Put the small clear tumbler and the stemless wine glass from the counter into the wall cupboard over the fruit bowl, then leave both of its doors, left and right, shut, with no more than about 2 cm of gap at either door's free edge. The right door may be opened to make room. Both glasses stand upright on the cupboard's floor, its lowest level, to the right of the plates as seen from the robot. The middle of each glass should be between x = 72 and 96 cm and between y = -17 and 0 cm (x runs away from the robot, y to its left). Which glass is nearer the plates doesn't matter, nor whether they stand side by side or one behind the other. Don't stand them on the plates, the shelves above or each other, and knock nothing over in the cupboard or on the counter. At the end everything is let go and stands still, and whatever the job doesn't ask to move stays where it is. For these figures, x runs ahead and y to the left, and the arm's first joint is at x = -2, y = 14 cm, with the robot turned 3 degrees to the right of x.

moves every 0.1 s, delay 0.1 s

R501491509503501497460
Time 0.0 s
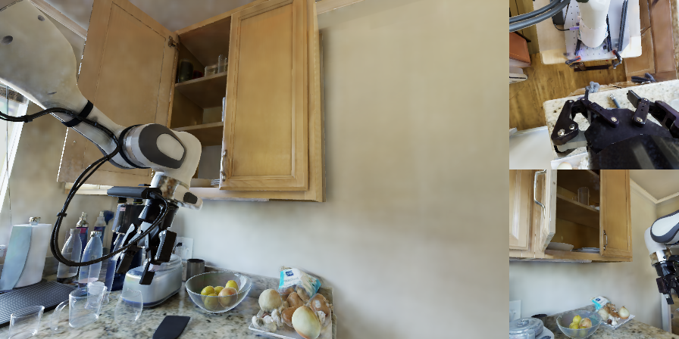C490 R437545360482595475415498552088e395455273

R502482517507502493460
R503467531512504488460
R503454540516505484460
R503445546518506481460
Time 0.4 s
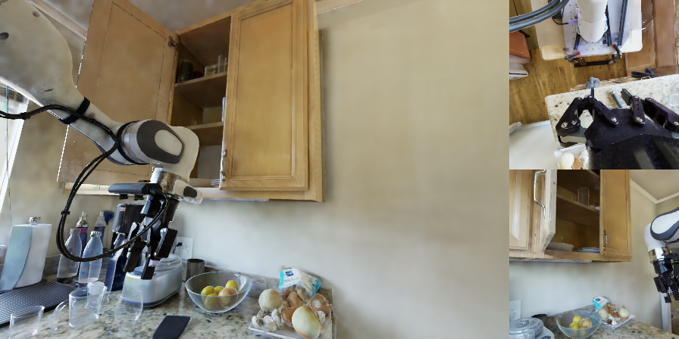C490 R438539367489598483416500554057e393455272

R504442547519507480460
R505442547519507479460
R507443547519507479463
R508444547519507479472
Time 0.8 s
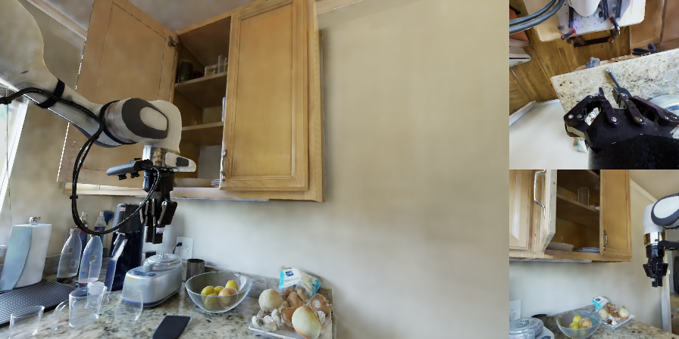C490 R439523382508600503419505559019e389457268

R508444547519508480481
R509444547519508480491
R510443547518508480500
R511443547518508480500
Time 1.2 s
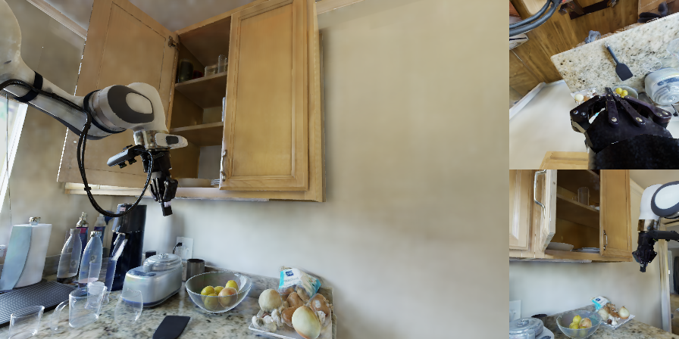C490 R440507396528594522424507565000e386458267

R510443548518508480500
R510443549519508480500
R510444550519508480500
R510444551518508480500
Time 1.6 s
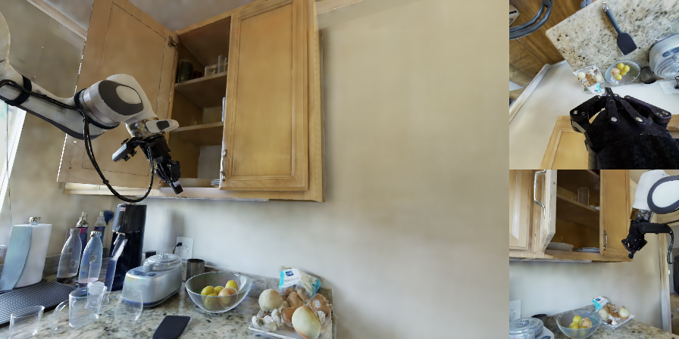C490 R441491410548580537431509571000e381458271

R511444551518507481500
R510443552518507481500
R510442553519507481500
R510442553519507481500
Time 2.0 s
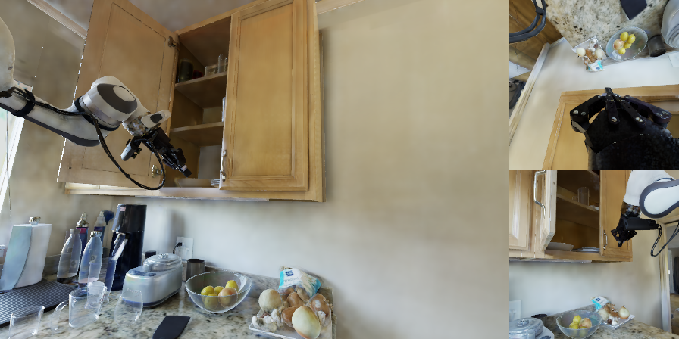C490 R443475423565561546437508577000e377458278

R509442554519507481500
R509442554519507482500
R509442554519506482500
R512449553517506485500
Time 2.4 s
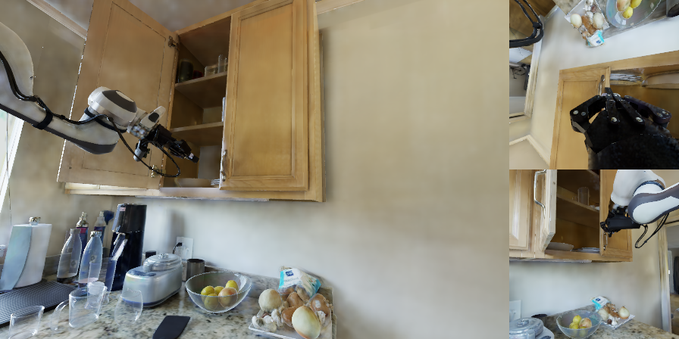C490 R445460438578537550444505583000e374458290

R515456550514506488500
R515466543510505491500
R520473542507506494500
R524478542505508496500
